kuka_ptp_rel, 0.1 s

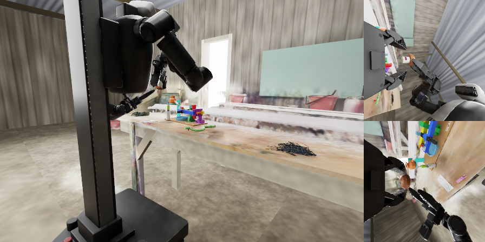R joints -41 -22 54 -130 76 -44 71, 358 140 257, 52 61 -60, -60 76 26, 54. L joints 18 21 -3 -89 47 -46 -69, 339 175 232, 46 -73 50, -80 -58 -12, 73. Camera -577 -840 258, 76 62 -18, 63 -77 0

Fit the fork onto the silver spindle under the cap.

R: PTP_REL {A1 -0.15, A2 -0.20, A3 -0.17, A4 -0.10, A5 -0.11, A6 -0.09, A7 0.06}
R: GRIP(38.8)
L: PTP_REL {A1 0.08, A2 0.14, A3 -0.06, A4 -0.03, A5 0.08, A6 -0.11, A7 0.06}
L: GRIP(73.1)
